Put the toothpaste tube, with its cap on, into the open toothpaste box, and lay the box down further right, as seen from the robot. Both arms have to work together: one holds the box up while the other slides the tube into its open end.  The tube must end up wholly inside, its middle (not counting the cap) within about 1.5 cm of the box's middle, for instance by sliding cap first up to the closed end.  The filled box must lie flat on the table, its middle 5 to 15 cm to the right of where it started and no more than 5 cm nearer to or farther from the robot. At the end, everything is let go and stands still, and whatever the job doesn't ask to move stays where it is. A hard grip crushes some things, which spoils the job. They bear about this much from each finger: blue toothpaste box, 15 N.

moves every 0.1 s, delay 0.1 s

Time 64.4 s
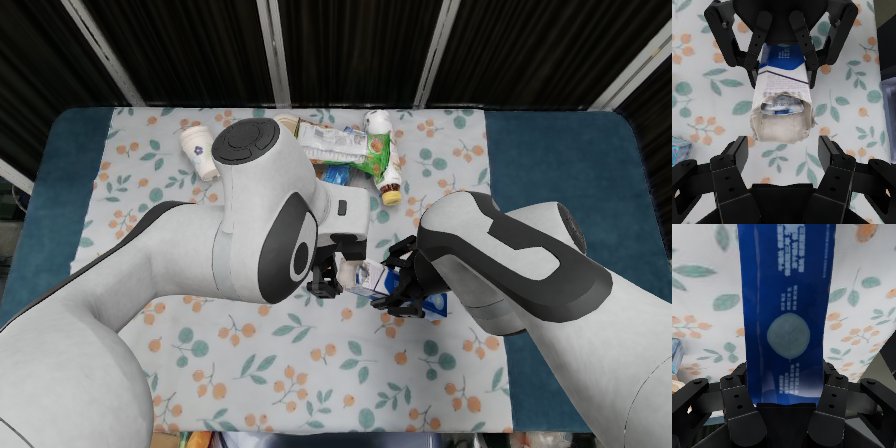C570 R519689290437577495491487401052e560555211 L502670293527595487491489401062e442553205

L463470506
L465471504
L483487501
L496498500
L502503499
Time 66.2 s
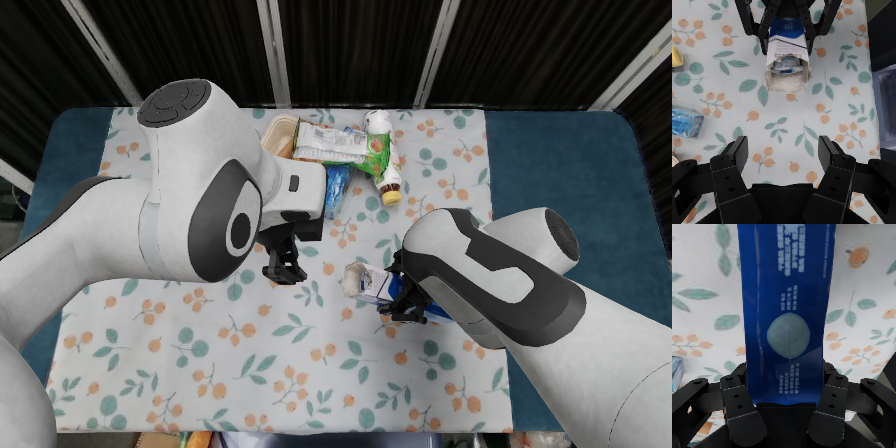C570 R523693287449586497489490401052e558555209 L489659296527595487491489401062e436552200

R517518488501500484500
R518518490502500484500
R518519490502500483500
R516519489502500483500
R516519489501500483500
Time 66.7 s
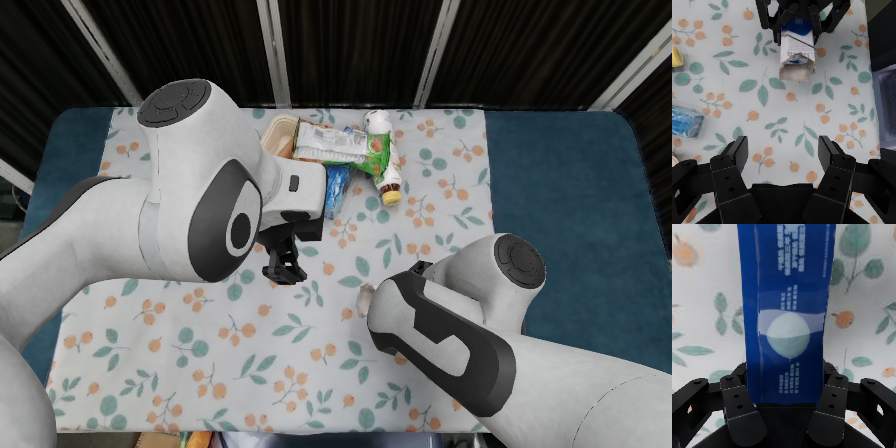C570 R532702281477597499487496401052e555555208 L489659296527595487491489401062e436552200

R513521493501500487500
R508521498501500491500
R504519500501500494500
R503512500500500495500
R501508501
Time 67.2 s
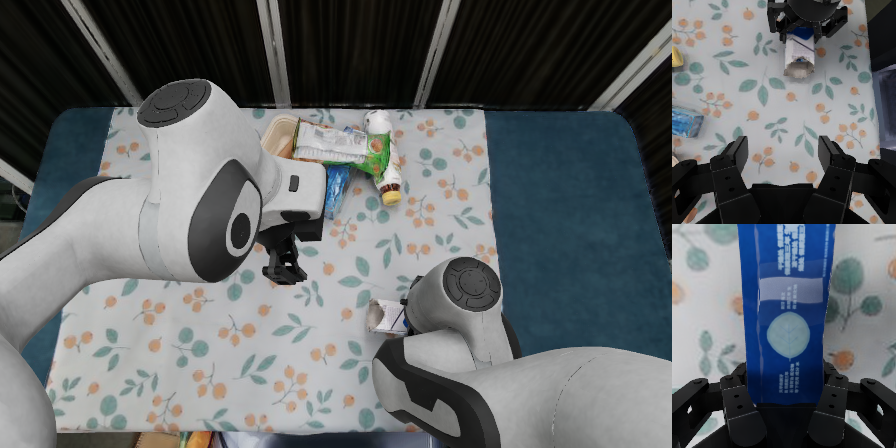C570 R537712278496600500486500401052e556557215 L489659296527595487491489401062e436552200

R499508502
R500510501500499499500
R499510501
R498506501
R499506501500500499500
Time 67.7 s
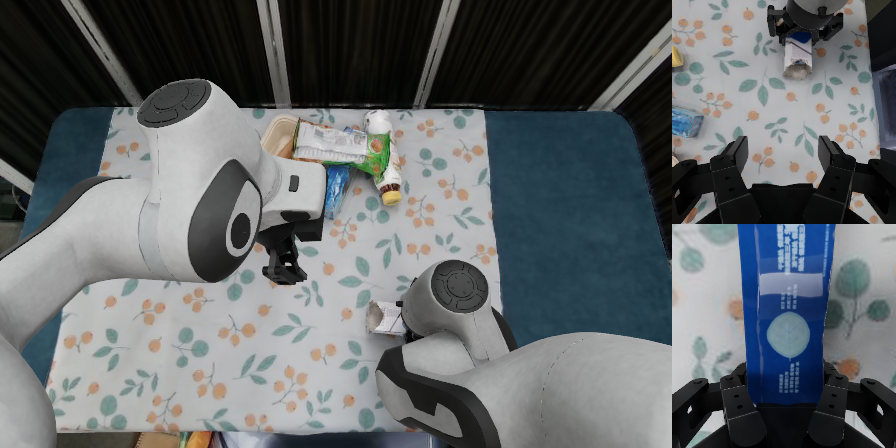C570 R537716278499600500487500401052e556559219 L489659296527595487491489401062e436552200

R500507501
R499508501
R499505501
hold
hold
